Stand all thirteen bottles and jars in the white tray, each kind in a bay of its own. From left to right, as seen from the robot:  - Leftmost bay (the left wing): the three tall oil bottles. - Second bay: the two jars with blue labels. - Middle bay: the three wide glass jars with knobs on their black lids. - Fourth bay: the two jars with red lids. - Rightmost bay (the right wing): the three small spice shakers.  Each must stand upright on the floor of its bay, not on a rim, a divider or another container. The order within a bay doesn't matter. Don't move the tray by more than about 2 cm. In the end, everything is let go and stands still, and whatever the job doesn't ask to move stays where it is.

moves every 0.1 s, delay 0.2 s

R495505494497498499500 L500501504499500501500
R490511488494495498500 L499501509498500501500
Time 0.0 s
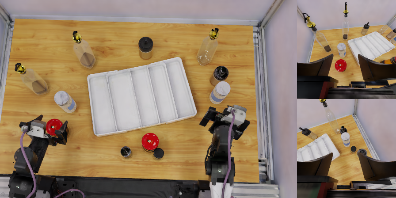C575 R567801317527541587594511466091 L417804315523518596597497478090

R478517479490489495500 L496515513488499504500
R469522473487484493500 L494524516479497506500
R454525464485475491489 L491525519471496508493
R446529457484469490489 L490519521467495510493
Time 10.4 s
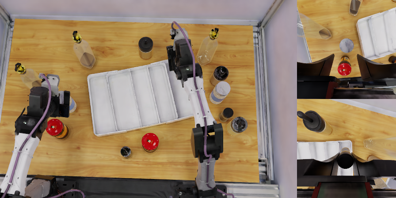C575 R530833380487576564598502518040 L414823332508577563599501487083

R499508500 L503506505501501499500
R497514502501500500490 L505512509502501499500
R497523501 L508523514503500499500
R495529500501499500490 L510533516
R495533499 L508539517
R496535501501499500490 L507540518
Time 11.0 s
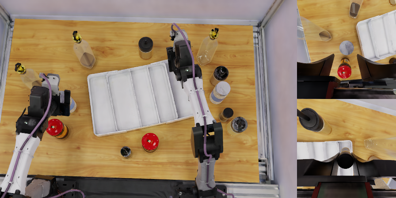C575 R530837379487576563598501518040 L415825335508575565599501487083

R497529502 L505535514499499499500
R498522502500500500490 L503530511
R498518503 L502523509499499500500
R498518502 L501519507498499500500
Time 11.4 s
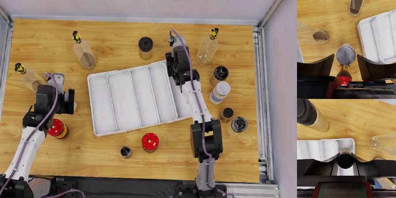C575 R530845378487576563598501519040 L416836338508576564599501486083

R499520500 L502516505
R499522498 L501515503
R499521498497500499490 L501511501
R499520498497500499490 L501509500
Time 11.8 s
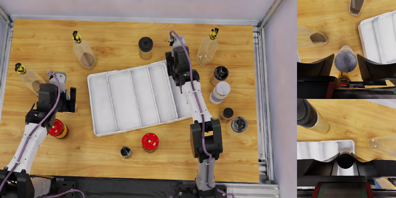C575 R530845379487575565598501519040 L416840341508577564599501486083

R499519498497500500490 L501509498
R499519498497500500490 L501510497
R499519498496500500490 L501510497
R499517498496500500490 L501510497
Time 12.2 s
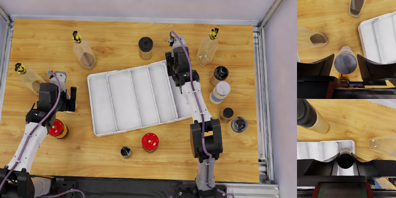C575 R530846379487575565598501519040 L416840342509576564599501486083

R499515498497500500518 L501509497497500500464
R499512499497499500518 L500507497498500500464
R499508498498499500515 L500503498499500500475
R500509497497499499500 L500502498499500500488
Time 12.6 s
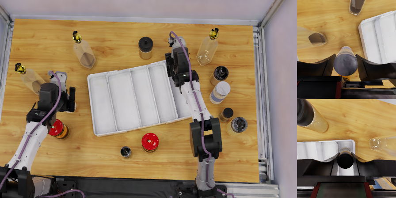C575 R530848379487575565598501519049 L416842341508577563599500486066

R500505497 L500502498499500500488
R500502497 L500502498499500500487
R500500497 L500502498
R501497491497499499500 L501486501502500500490
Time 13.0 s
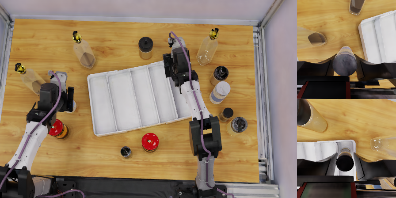C575 R529850379487576564598501519057 L416842341509577563599500486060

R502494485495499499500 L502470504504501501490
R502476483497499500500 L503461501503502501490
R502457485500500500500 L505452498503502501490
R502444486 L516438495504504500490
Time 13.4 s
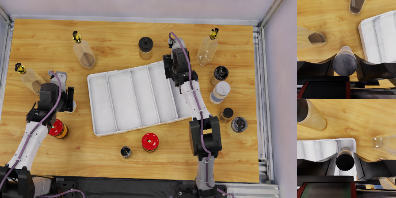C575 R530852377488578561598501519057 L416842341508578562599500486060

R502435488506500501500 L526425494507506499490
R509439485506502501500 L545415492509512498490
R516449479504504500500 L559412488509517497490
R527449471505509500506 L575422487509524496490
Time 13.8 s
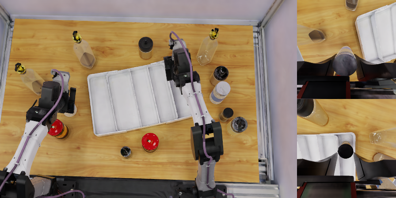C575 R530843373488580559598501519057 L421834337510581557598501482060

R535449462507513500506 L585432486509529496490
R553445458511519500519 L594454488509532495490
R565439460516523500515 L601472491508535495490
R573447463517524500515 L593491491506532495490
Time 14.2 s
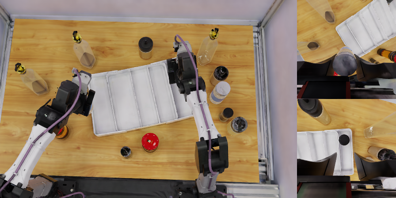C575 R535831364490577563599501514064 L444815333526578558591501458060

R577459465516523500506 L585498493506527495490
R569479471512517500500 L564501497506517495490
R561492476510512500500 L548503499505510496490
R547505480506508500500 L535493505507505494490
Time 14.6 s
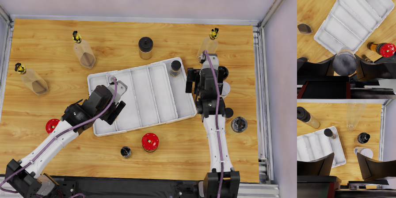C575 R555817351504568574600501493081 L468823326538582543575500433060

R537512482503506499500 L527487508507502493490
R525508488503503499500 L520481509507501493490
R517503493503502499500 L515479509507500493490
R510495498505500498500 L513479509507500494490
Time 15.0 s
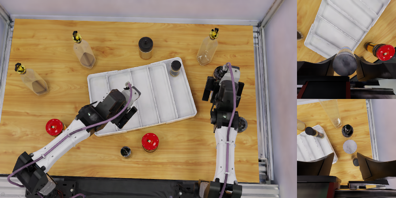C575 R571821343514567573598502480082 L476829324540583539570500428060

R506491500505499498500 L512478508507500494490
R504489501505499498500 L512478508507501494490
R504489501505499498500 L512478507507501494490
R504490500505500499500 L511479507506501494490
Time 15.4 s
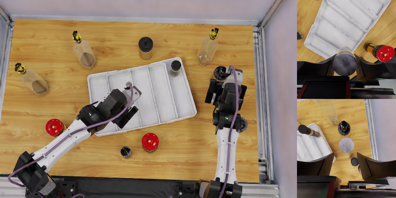C575 R573824342515568572598502479082 L477829324540582540570500429060

R505490500505500499500 L509480507505501494490
R504491500504500499500 L506482506504500495490
R503494501 L504484505504500496490
L502490502502500498490
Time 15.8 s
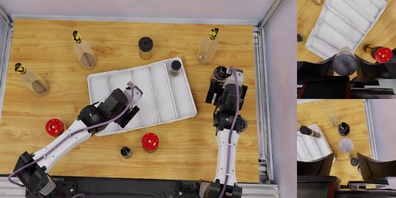C575 R574822342515566574598502479082 L479827325543580542570501428060

L499493500
R500502500 L498495499
R500502500 L498496498
R500502499 L498498498
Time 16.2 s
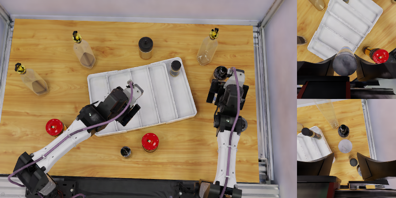C575 R574820342515564575598501479082 L481825327545578544570501428060

R500502499 L498499498
R500502499 L498500498
R500502500 L498501498
R500502500 L499501499
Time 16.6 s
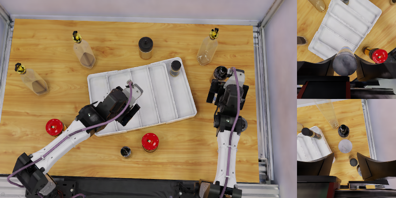C575 R574820342515564575598501479082 L480824327545577544570501428060

R500502499
R500502500
R500502500
R500502500
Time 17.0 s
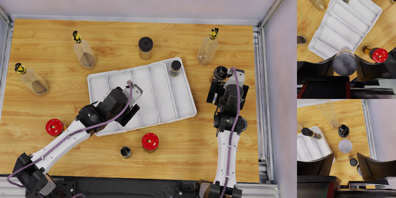C575 R574820342515564575598501479082 L480824326545578544570501428060

R500502500
R500502499
hold
R500502500
R500506504 L500510499
R500510509501500500500 L501518498
R500519515 L503528498500501500490
R498525519503499499500 L505538496
R498527521504499499500 L503542496499502501490
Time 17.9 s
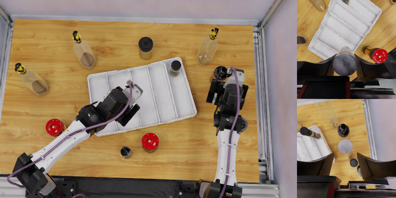C575 R574823343515565575598501479082 L480824326545578544570501428060

R499526521504499499500 L502542497
R501520519504500499500 L502536500
R501515517504500499500 L502532500
R501510514504500499500 L502526501
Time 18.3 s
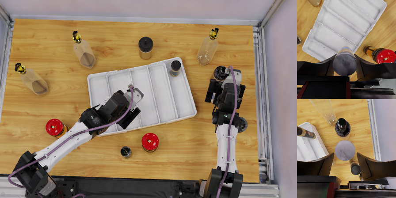C575 R575835346515567573598501479082 L480833325545578544569501428060

R502507512504500499500 L502525501
R501504510504500499500 L501526500
R500502508503500500500 L500527498498500502490
R499499507503500500500 L498527498498500502490
